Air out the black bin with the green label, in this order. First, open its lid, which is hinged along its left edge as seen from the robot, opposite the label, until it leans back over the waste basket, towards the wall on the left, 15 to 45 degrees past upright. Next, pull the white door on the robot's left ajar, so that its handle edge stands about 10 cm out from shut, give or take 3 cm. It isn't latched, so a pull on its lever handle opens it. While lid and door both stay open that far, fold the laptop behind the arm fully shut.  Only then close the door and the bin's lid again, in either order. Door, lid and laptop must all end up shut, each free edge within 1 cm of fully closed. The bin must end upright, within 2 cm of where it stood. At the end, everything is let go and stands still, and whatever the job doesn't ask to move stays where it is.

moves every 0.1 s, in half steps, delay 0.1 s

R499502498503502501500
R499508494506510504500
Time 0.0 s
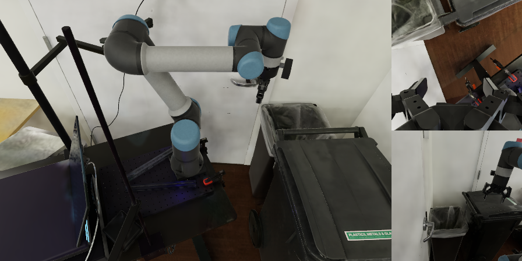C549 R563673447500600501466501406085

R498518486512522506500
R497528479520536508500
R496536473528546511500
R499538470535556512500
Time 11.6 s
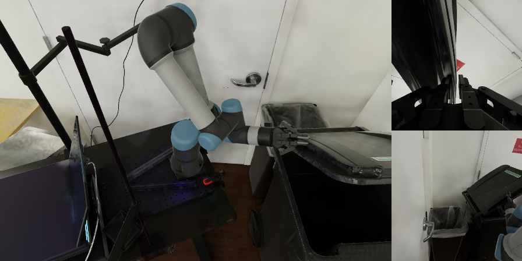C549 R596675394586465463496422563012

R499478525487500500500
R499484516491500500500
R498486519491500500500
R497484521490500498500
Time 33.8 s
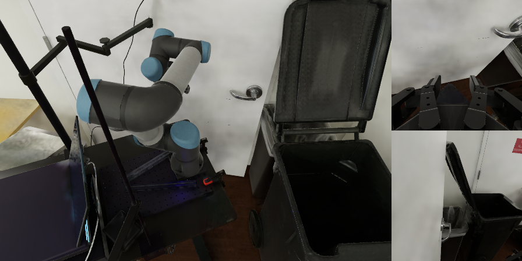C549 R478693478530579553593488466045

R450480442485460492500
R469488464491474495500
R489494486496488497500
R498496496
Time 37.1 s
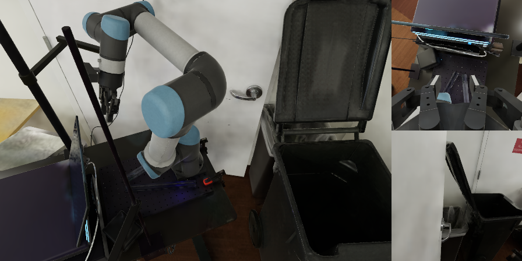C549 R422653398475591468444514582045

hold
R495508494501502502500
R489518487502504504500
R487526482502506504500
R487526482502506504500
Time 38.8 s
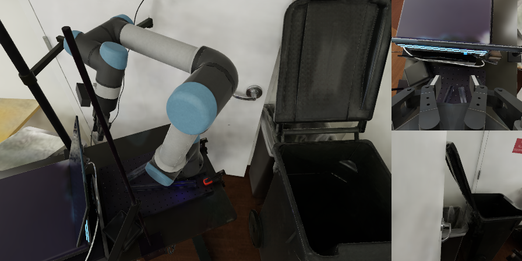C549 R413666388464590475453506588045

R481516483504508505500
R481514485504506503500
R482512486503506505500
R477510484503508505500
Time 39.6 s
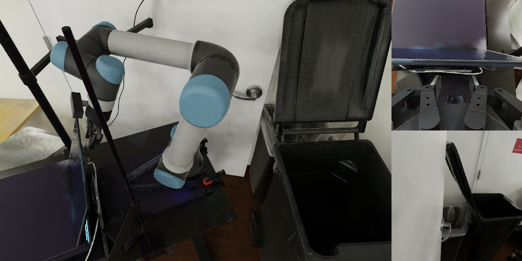C549 R407670384458589481460501592045

R471498485
R470494488
R470490488
R470488488
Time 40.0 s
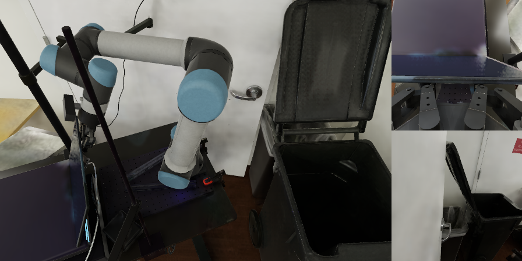C549 R402669381457588482461500592045

R470488488
R475492490
R475492490
R472494489
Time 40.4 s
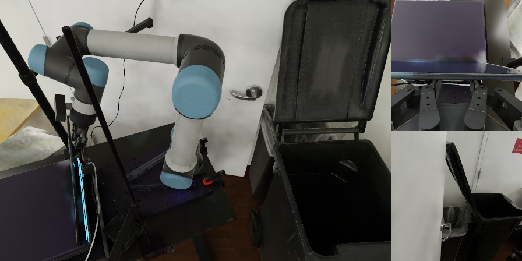C549 R397667379457588482461500592045

R467492487
R467494487
R473494491
R473496491
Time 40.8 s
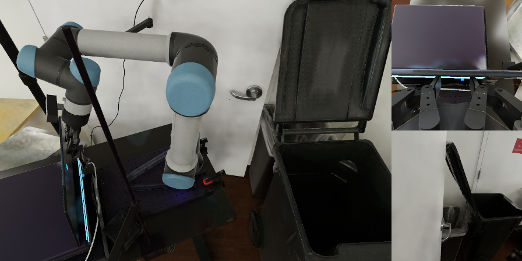C549 R392666377457588482461500592045

R471496490
R466498485
R466498485
R475498490
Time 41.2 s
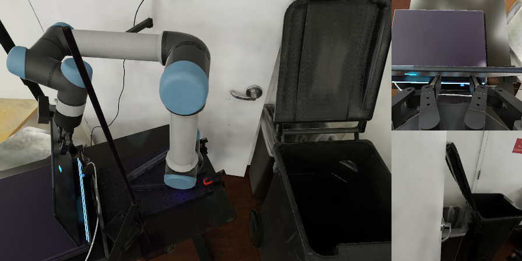C549 R388666375457588482461500592045

R473500491
R472500489
R466502485
R467502487
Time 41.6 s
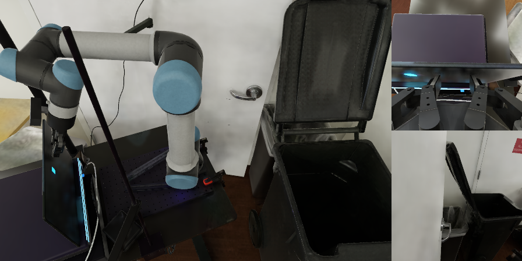C549 R383666373457588482461500592045

R475502490
R475504490
R472506489
R467506487
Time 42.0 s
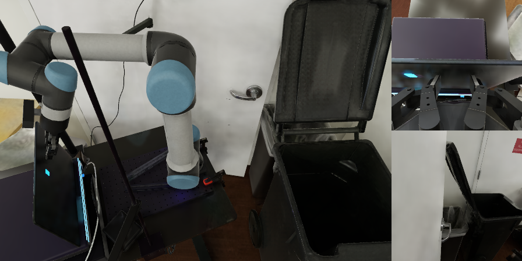C549 R379666371457588482461500592045

R467506487
R476506492
R475508490
R475508490
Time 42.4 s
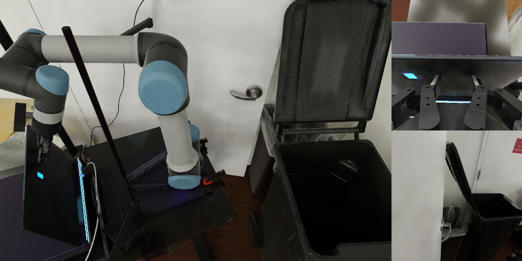C549 R374667369457588482461500592045

R469512486
R469512486
R478508491
R478510491
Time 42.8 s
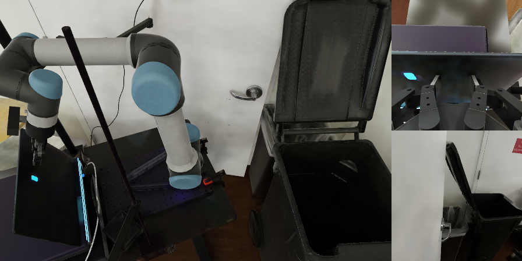C549 R370669367457588482461500592045

R476512492
R470516488
R470516488
R478512491
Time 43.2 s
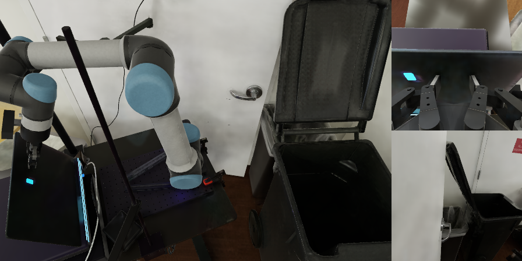C549 R365671365457588482461500592045

R480512492
R478514491
R472518489
R472520487
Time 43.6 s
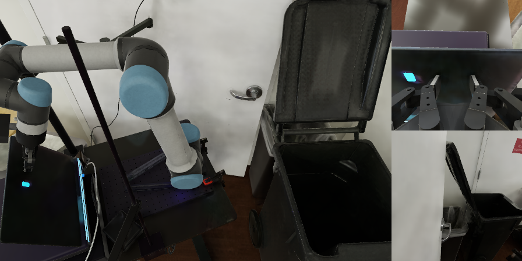C549 R362673364457588482461500592045

R480514492
R480516492
R480518492
R475524490
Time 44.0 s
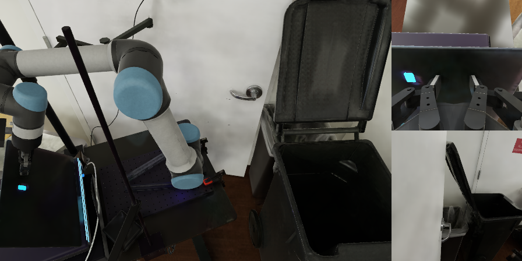C549 R358676362457588482461500592045

R475524490
R483516493
R486516494
R486520494
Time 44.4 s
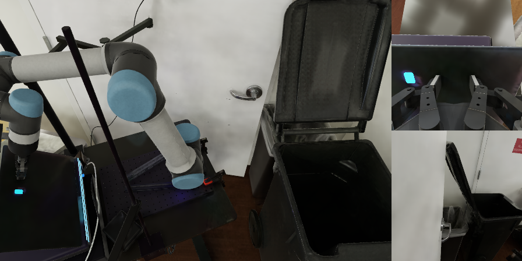C549 R354680361457588482461500592045

R480526490
R478528491
R484518494
R487520495
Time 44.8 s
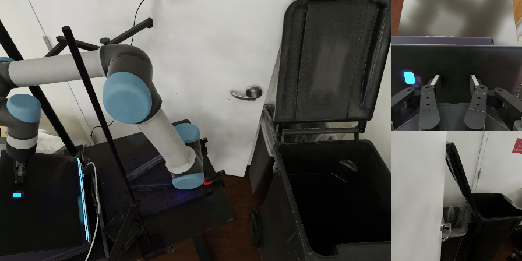C549 R352683360457588482461500592045

R486522494
R483530493
R483530493
R486532494
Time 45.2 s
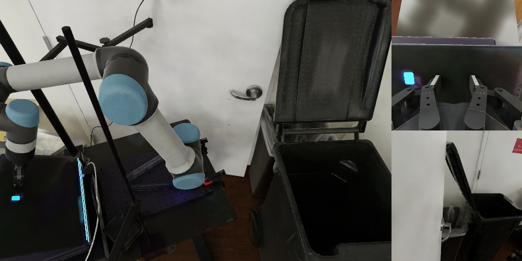C549 R349688358457588482461500592045

R486534494
R488534494
R491528495
R493530495
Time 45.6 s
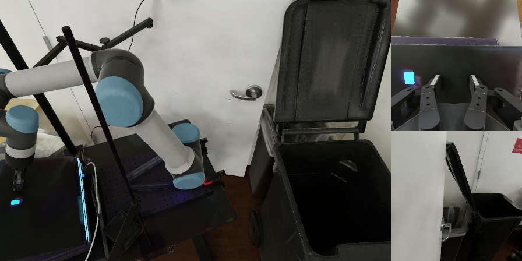C549 R346693357456588482461500592045

R493532495
R493538495
R495530498
R496532497
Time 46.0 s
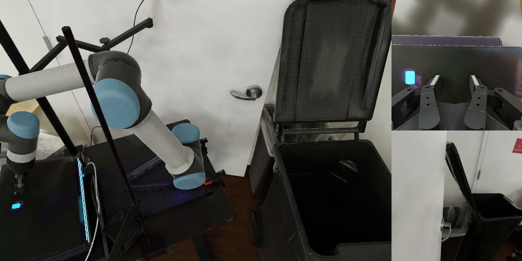C549 R345698357456588482461500592045

R497532499
R497538499
R499530498
R500524500
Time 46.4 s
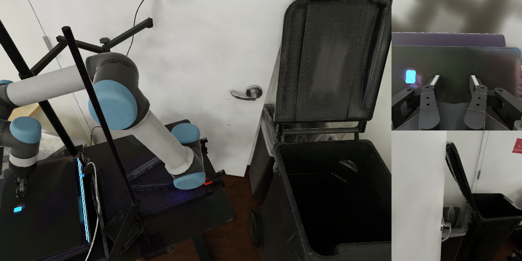C549 R344703356456588482461500592045

R500518500
R500518500
R500518500
R503516501
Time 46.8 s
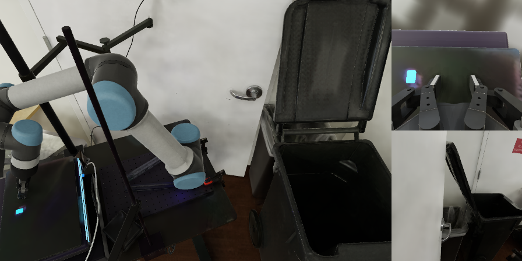C549 R344705356456588482461500592045

R503514501
R503510501
R500508500
R500508500
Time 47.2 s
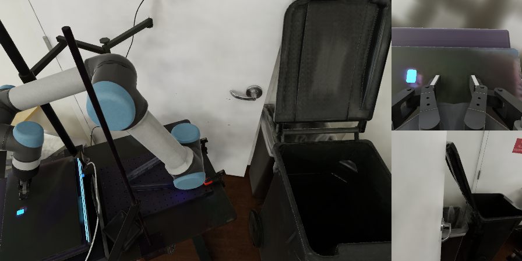C549 R344707356456588482461500592045

R500506500
R505496502
R509488505
R514480506
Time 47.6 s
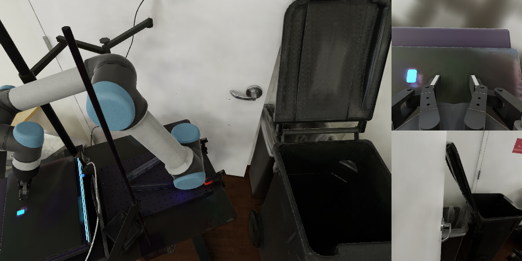C549 R344707356457588482461500592045

R517476507
R520472508
R520472510
R516476510
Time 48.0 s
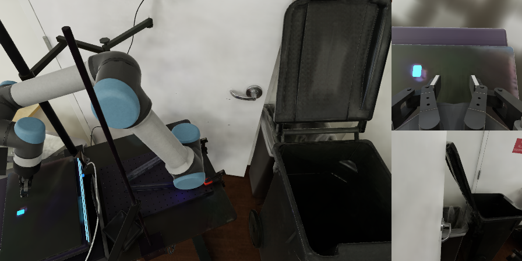C549 R347703357457588482461500592045

R510486506
R503494505
hold
hold
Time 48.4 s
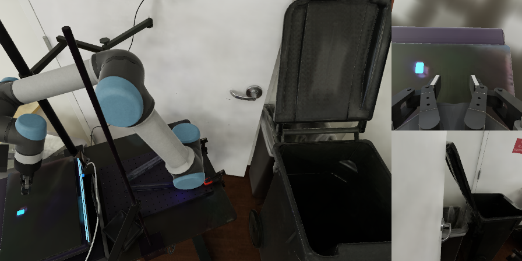C549 R348700358457588482461500592045

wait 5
R505496511500504500500
R521486543501516502500
R546472591502534504500
R573462633503550507500
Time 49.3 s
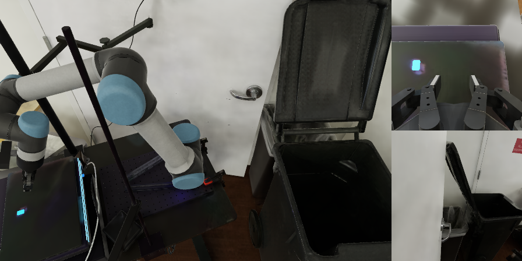C549 R350700360456588483463500593045

R603460661504562509500
R629466671505570511500
R653478670506576513500
R667494657505578515500
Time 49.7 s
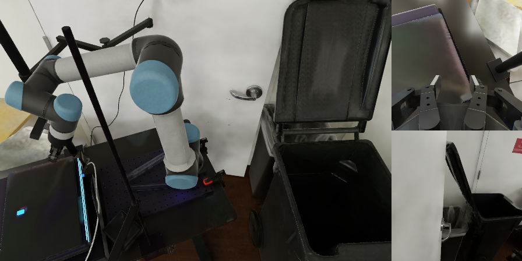C549 R371693391449586506504496600045

R672508639506576517500
R663518612504570518500
R644526586505560515500
R613526559504546513500
